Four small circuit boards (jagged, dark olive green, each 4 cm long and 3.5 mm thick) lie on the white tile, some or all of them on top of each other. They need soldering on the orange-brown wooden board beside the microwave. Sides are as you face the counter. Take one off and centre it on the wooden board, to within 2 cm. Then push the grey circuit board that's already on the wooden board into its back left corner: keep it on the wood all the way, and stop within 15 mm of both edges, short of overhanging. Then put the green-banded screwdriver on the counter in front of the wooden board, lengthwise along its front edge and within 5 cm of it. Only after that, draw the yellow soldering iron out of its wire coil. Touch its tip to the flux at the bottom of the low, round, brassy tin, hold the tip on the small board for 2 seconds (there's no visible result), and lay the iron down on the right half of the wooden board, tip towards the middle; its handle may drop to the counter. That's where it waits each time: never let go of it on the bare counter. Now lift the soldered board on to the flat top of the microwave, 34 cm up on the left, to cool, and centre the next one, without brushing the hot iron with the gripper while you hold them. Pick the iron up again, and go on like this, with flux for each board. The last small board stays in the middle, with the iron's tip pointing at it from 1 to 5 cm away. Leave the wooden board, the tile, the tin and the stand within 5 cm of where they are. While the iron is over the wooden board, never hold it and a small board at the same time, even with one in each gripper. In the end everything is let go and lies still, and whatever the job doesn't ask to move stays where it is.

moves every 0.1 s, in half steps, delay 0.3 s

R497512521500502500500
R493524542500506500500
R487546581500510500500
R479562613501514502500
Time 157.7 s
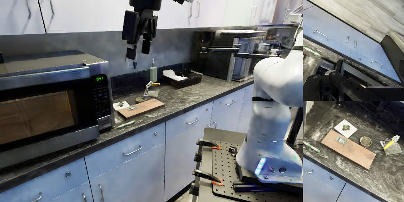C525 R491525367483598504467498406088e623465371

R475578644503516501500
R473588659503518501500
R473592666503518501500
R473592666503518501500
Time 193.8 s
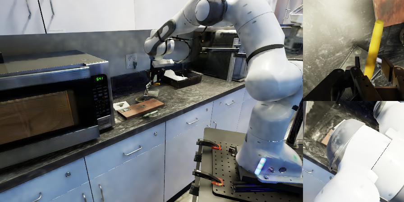C525 R503600537496599509410500457041e566493436

hold
hold
hold
hold
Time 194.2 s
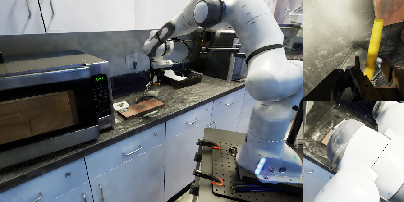C525 R502601537496599510409501458041e565494436

hold
R502500496
R502500496
R502500496
R502500496
R502500496498500501460
R502500496498500501460
R502500496498500501464
R502500496498500501474
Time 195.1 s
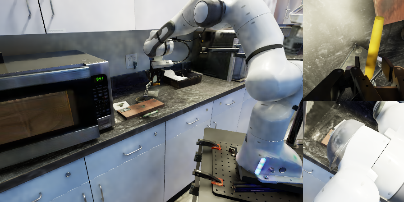C525 R502601538496599510409501458039e565494436

R502500496498500501484
R502500496498500501485
R502500496498500501485
R502500496498500501485
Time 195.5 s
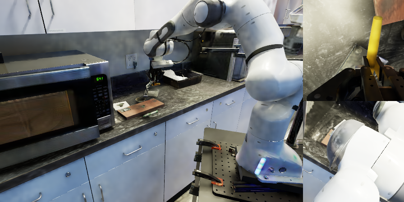C525 R502601538496599510409501458016e565494436

R502500496
R501500497
R500500496
R500500496
R500500496
R500500496
R500500496
R502492489493500497490
R504484483490500495490
R509470473484500494490
R510458468484498494490
R513448461487498494490
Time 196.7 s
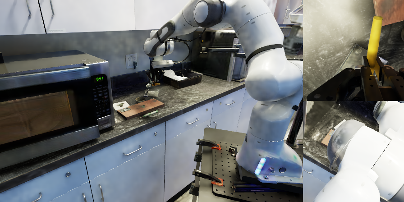C525 R503601537497600508409500458016e565494436

R516440454491498496490
R517436449493498497490
R522434441494498499490
R528432432494498499490
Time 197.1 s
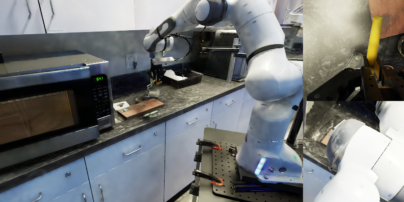C525 R506597531501600500409501459016e566492435

R532430428494498499490
R530436420494492499490
R524444414496484498490
R500476417496464498490
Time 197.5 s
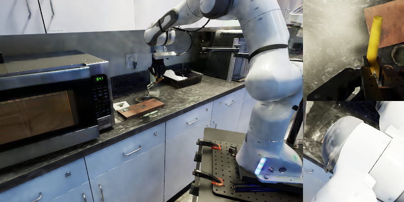C525 R509589524503600495409500459016e569486430

R479506421495448496490
R463530438497440495490
R458544453498440494490
R462546474501446494490
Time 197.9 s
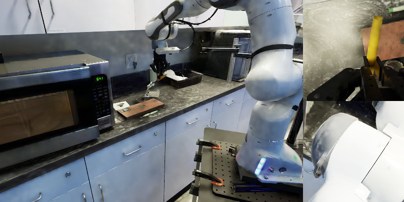C525 R511583512504599491413499450016e572479424

R464546492504454495490
R471548507505464497490
R475550516508474497490
R479548523509482499490
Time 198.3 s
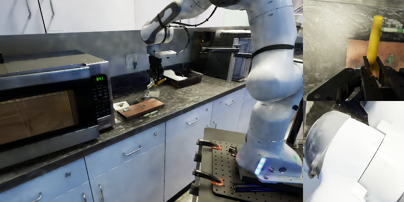C525 R506588501509599487430497429016e571479422

R481546526509488499490
R484538527510492501490
R485532528512494500490
R485526528512494500490
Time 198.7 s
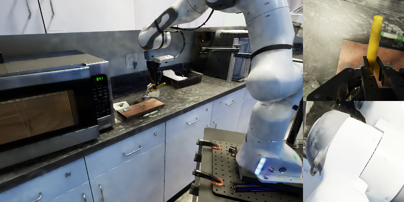C525 R504595499511598486438496422016e568481424

R487522527512494500490
R486518526512494500490
R486516526510494501490
R489516524510496501490
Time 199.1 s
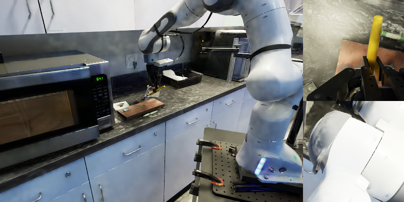C525 R504599499512598486439496421016e567483426

R491514523510496501490
R492514521510496501490
R496516519510496501490
R496518517510496501490
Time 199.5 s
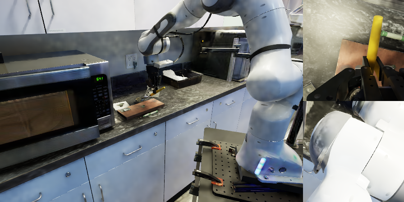C525 R504601499512598486439496421016e567483426

R498518515510496501490
R499516517510496501490
R497512518510496501490
R497510518510496501490
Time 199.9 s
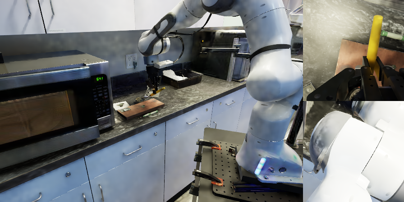C525 R504602499512598487439496421016e567483426

R497510518510496501490
R497508518510496501490
R499506517509496499490
R499502513506498498490
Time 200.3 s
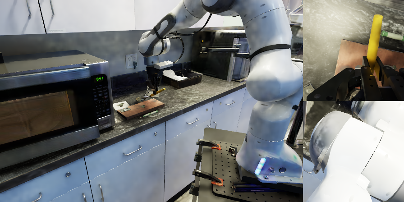C525 R504602499511598487439497421016e567483426

R498500508
R497498507
R496498505
R497498502
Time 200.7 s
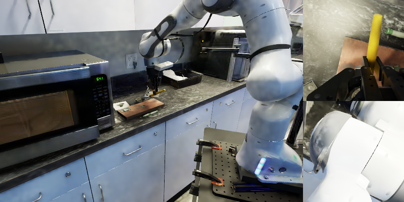C525 R504604501511599490441499420016e567484426

R497498502
R497498502
R497498502
R497498502
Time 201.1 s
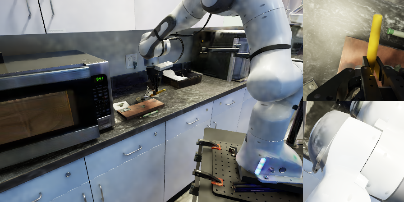C525 R504603501512599491441500419016e566484426

R497498502
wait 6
R502482499500498500490
R503462498
R521450496500480500490
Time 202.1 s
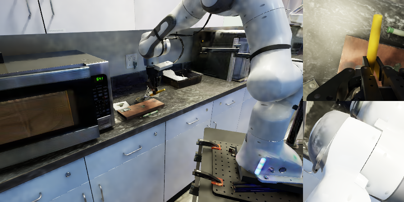C525 R503603501512599492441500420016e566483426

R541442490498462501490
R560448486499442503490
R574460482498432504490
R579476479499426506490
R572488478500422507490
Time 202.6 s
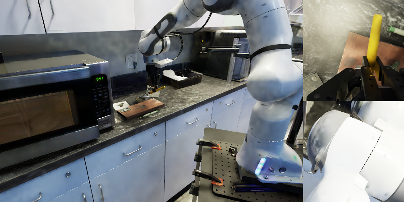C525 R503599503512599494448501415016e567482425

R558498480501426509490
R548500479501430509490
R537502479500440507490
R530500481502446506490
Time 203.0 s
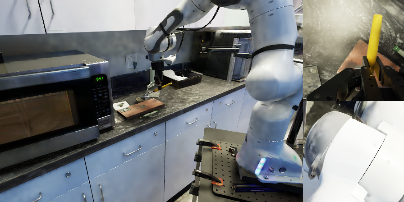C525 R512596504512599497478499402016e572478422

R523500483502454506490
R519500485502462506490
R516502485502468506490
R518504487502472506490
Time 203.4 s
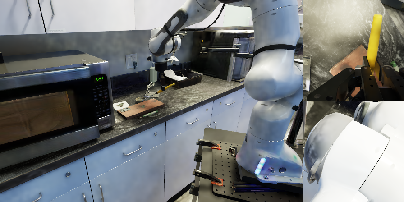C525 R516598503510599499505499400016e575476420

R515508486502478503490
R515512486502484503490
R512512485502488503490
R510512486500490504490
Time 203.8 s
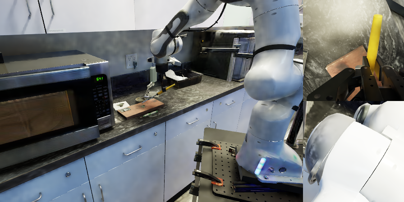C525 R517600503509600500518499402016e575476420

R510510489500492504490
R509510492500492504490
R507510493500492504490
R508510495500492504490
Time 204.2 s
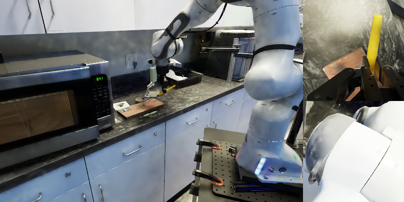C525 R517602502509600501520499402016e575476421

R508508495499492503490
R508508495501492502490
R508508495501492502490
R510510494501492502490
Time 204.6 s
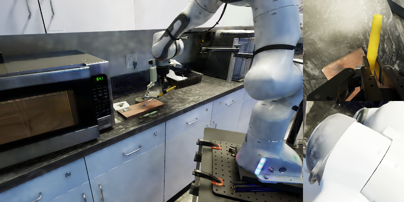C525 R518603502509600501520499402016e575476421

R510510494499494503490
R510512494499494503490
R510512494499494503490
R512512493499494503490
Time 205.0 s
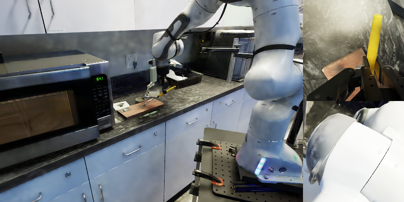C525 R518603502509600501521500402016e575476421

R512514493499494503490
R513514494499494503490
R512514493499494503490
R509510492
R507506493
R505504492
R505504492
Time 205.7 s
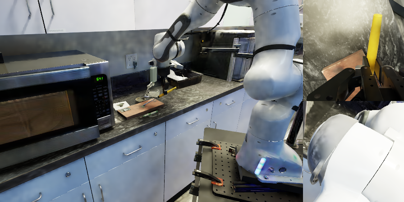C525 R519604503508600502522500402016e576476421

R503504493
R502504496
R502502496
R502502496
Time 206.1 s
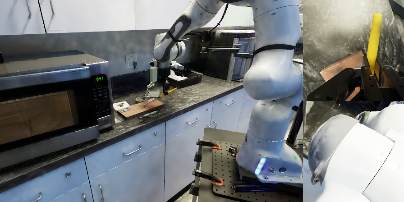C525 R519605502507600502523500403016e576476421

R502502496
R503502498
R503504498
R503502498
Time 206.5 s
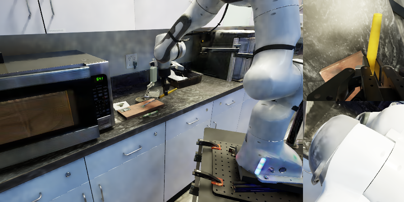C525 R519605502507600502523500403016e576476421

hold
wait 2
R499498503
R499498503
R499498503
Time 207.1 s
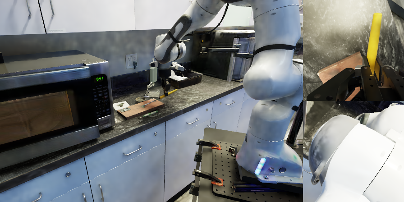C525 R520606501507600501524499403016e577476421

R499498503
R499498503
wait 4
R502484506499498503490
R502470511499496506490
R508480531494486516490
R508490547487476527490
R509516563480468539490
R505538575477462545490
R491554576477464545490
R478564573477464545490
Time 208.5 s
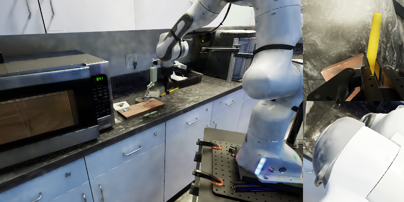C525 R523604505501600499532499405016e579476423

R466560559478470540490
R459550547479472534490
R457538537481478531490
R459528528484480527490
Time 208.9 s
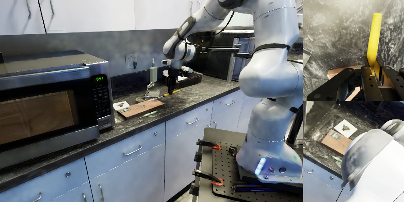C525 R527610515483598489549499413016e585482433

R462522522484484524490
R467518519485488521490
R468518513487492517490
R470518509490494514490
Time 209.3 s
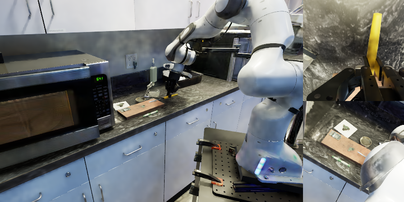C525 R525617521474595481558500419016e588491442

R473516503490496511490
R474512500491498508490
R477508498491498508490
R477506498491498508490
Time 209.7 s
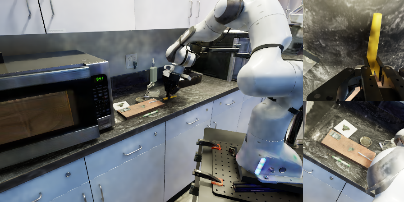C525 R524621523470593478561501421016e589496446

R480502498493498507490
R479502497493498507490
R479502497493500507490
R481502496493500507490
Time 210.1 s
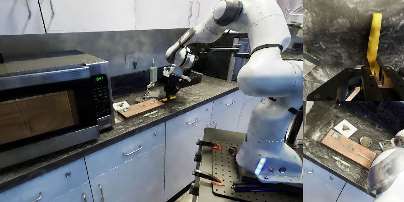C525 R524623523470593477562501422016e588498448

R481502496493500507490
R481502496493500507490
R482500497494498506490
R487500499495498503490
R491498501
R496500500
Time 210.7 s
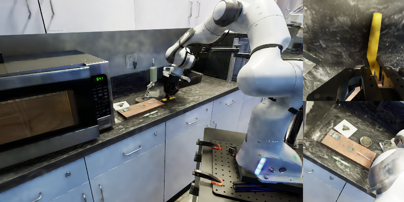C525 R522623523468592476562500422016e588498448

hold
hold
R502500499500500500515
R502500499500500500515
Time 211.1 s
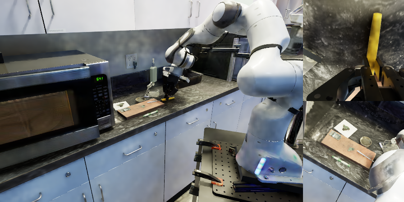C525 R521623523467591474562500422016e588500449

R504500500500500500515
R504500500502500499506
R504498500
R504498500
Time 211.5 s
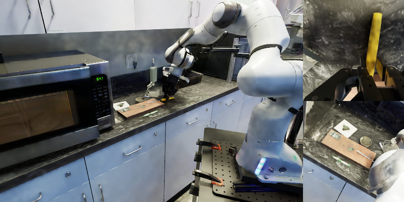C525 R520623523467590473563500422027e588500449

R504498500
R504498500
R504498500
R504498500
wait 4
R498478497502500499523
R496460493501500497523
R464446466508496490519
R434438437514494481510
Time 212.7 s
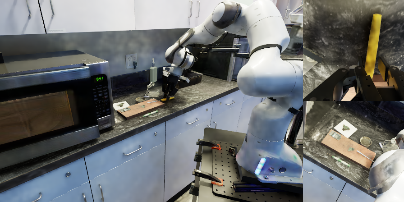C525 R521623523467591474563500422032e588500449

R401448404522492472500
R384462384529490463500
R384476380530490462500
R394486385530492462500
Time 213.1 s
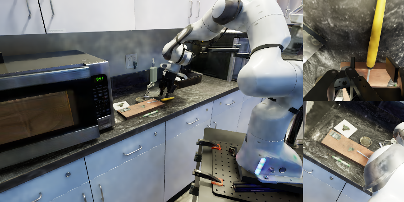C525 R515616520470592477565502424053e585495445

R416496409527496468500
R435504430523498473500
R456514452519500478500
R468522468517500482500
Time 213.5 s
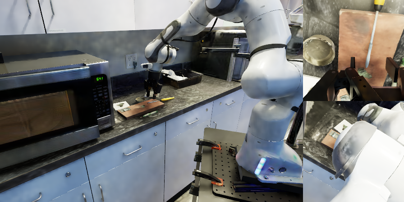C525 R494612502487598488571501430053e572487434

R481532486513502487500
R491540496509504492500
R496544505506504494500
R498548508505504497500
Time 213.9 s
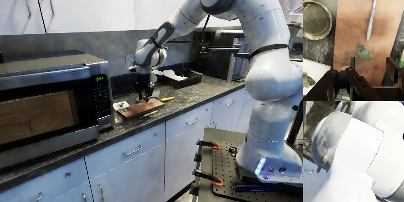C525 R485612492497600497574500432053e565486428

R496546509503504498500
R495542508503504498500
R494536506
R493532507503504498500
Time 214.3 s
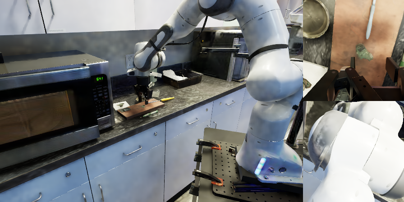C525 R485615491499600498574500433053e563487427

R492526505503504498500
R492522505503504498500
R492520505503504498500
R492518505503504498500
